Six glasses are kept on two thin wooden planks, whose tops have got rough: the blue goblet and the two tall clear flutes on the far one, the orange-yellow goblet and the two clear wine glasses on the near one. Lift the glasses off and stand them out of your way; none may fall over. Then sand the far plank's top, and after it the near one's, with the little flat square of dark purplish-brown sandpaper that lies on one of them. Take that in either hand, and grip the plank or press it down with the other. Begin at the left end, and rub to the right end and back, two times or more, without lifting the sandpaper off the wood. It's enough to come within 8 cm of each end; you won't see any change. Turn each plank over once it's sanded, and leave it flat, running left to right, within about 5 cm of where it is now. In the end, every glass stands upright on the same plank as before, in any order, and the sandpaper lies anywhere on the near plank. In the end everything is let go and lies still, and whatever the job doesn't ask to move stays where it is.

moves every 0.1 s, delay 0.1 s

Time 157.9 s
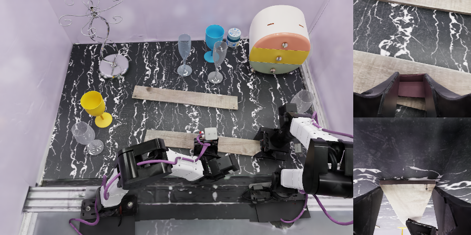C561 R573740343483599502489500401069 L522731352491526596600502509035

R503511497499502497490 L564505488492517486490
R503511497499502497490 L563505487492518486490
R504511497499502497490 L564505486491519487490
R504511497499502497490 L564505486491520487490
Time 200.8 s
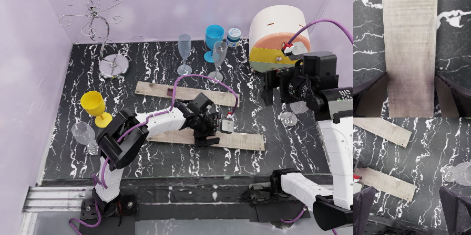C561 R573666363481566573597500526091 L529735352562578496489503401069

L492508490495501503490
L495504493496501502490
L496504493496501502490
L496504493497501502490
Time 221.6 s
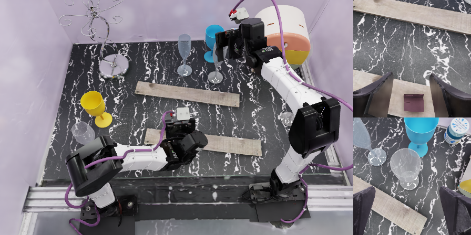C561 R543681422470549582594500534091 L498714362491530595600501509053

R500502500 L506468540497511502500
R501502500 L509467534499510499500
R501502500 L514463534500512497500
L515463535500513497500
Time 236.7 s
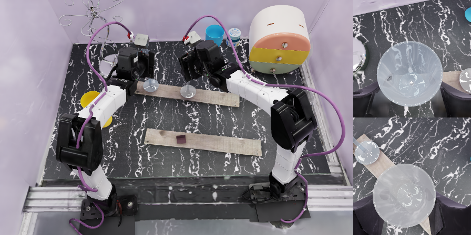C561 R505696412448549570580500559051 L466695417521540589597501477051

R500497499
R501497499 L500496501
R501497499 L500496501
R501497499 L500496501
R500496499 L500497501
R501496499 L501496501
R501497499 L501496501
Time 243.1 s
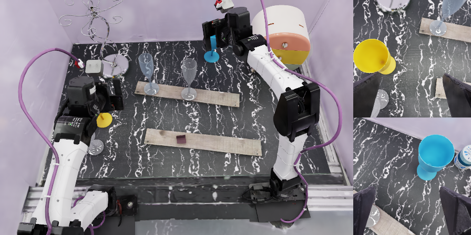C561 R532679440464542583592500540091 L437674364497552586600497505090

R518511536502507501500 L476520467487491500500
R515516530502507501500 L475521466487490499500
R515517532503507502500 L471522461486489499500
R514513529503507502500 L480519469488493499500
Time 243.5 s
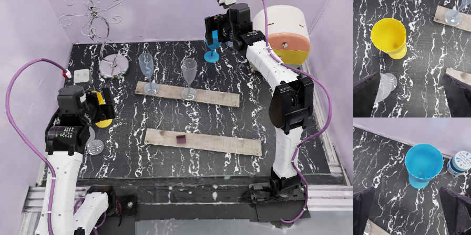C561 R534683447466542584593499537091 L428676354487556582598498517090

R514512524503507502500 L482519468487494499500
R512508517503507502500 L483521469486495498500
R509505514503506502500 L479523466485494498500
R509509512502506502500 L483520470487495498500
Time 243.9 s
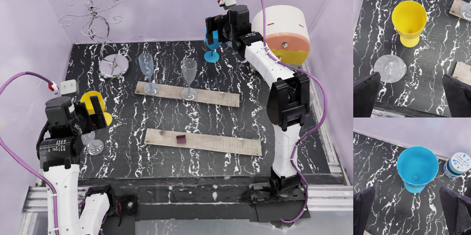C561 R536686450469540586594499535091 L422677346481558579597498525090

R508512509500505502500 L490522475488497498500
R508514508499504502500 L495524481488499498500
R508513507498504502500 L495526484488498498500
R507512507498504502500 L495524486489498497500
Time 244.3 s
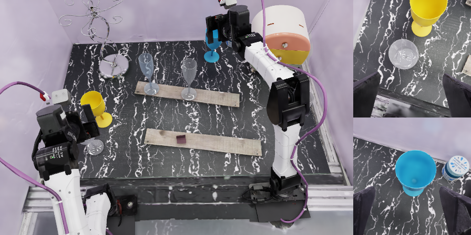C561 R536685451469538587594498534091 L418681338475563573595500532090

R507512507498504501500 L496520488491498498500
R507512507498504501500 L496518490492498498500
R507511506498503500500 L499518493492499498500
R505507504 L499518494492499498500
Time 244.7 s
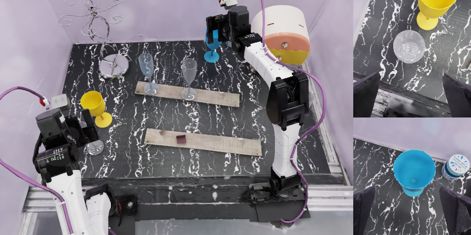C561 R537688453471540587595500531091 L416684336474566571594500535090

R503499502 L499519495492498498500
R500494500 L499517496493498498500
R498493499 L499513497494498498500
R498494499 L499510498495499498500
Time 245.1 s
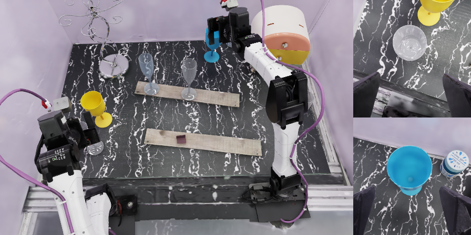C561 R539690453473540587595500530091 L417687335474568569594501535090

R498494500 L499508498495499498500
R498494500 L499508498495499498500
R498494500 L499507499496499498500
R498494500 L499507499496499498500
R498496499 L499507499496499498500
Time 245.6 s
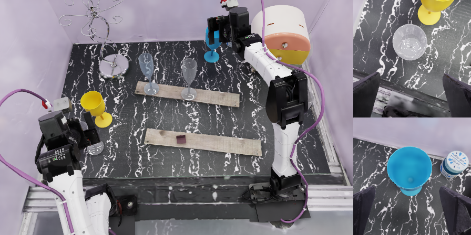C561 R538689453473540588595500530091 L417687335474568569594501535090

R499497499 L499507499496499499500
R500498499 L500506498496499499500
L501504498
L500501498
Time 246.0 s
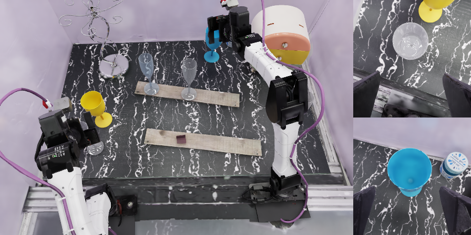C561 R538689453473539588595500530091 L416689335475571566593500536090

hold
hold
hold
hold
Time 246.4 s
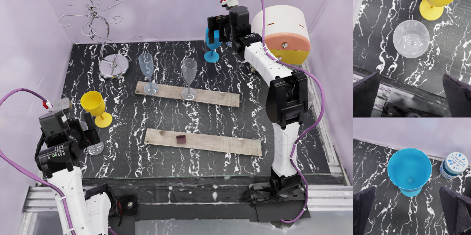C561 R538689453473539588595500530091 L416689334474571565593501536090

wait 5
R499498499
hold
hold
hold
hold
R499503503 L499503504
R499507506 L498507506
R497517512 L496518513
R495527519 L493528519
R493538525 L491534525
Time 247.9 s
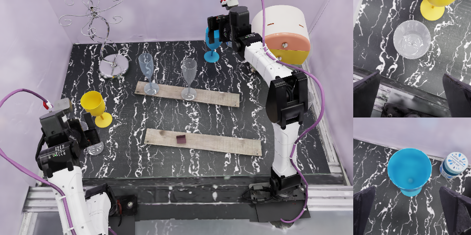C561 R538688454472538588595500530091 L416693335474572564593501537090

R493548527 L490530527
R494549522 L491520525504500501500
R495541519 L492514523506500502500
R495530517 L493511520506500502500
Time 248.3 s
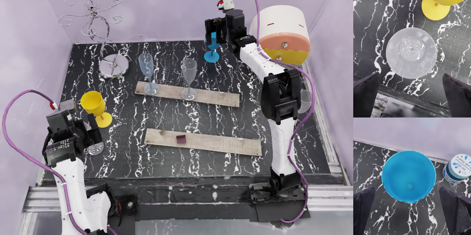C561 R537699459473541587595500530091 L414702341475574562593501537090

R495523517 L494511518505500502500
R495523515 L494511516504500501500
R496527513 L495510514503500501500
R497527511 L496508511503500501500
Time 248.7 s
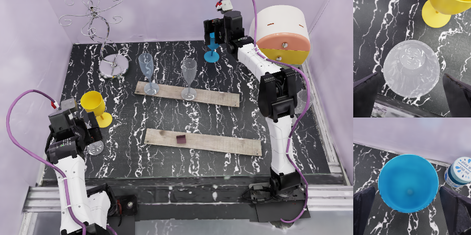C561 R536700463472539588595500530091 L412706344474573564593501537090

R497527510 L497507510503501501500
R497526510 L497507509
R497526511 L497509509
R498525510 L498509509
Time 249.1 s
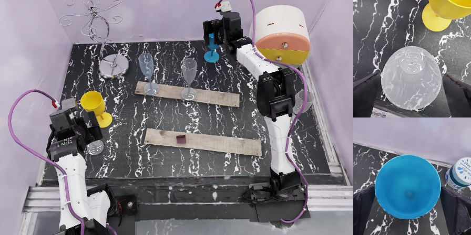C561 R535702464472539588595500530091 L412707346474572564593501537090

R498524508 L498506507
R498522506 L499503506
R498520506 L499502505
R498520506 L500502504
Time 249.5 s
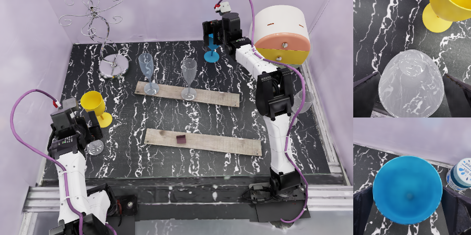C561 R535704465472539588595500530091 L411709347474573564593501537090

R498520506 L500502503
R499521504 L500502502
R499515501 L501501502
R500505500 L500500501
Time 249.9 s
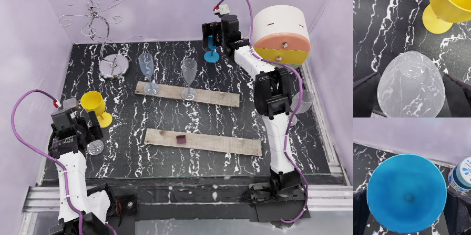C561 R535709466473540587595500530091 L411710347474572564593501537090

R500497500
R500496500
R500497499
R500498499
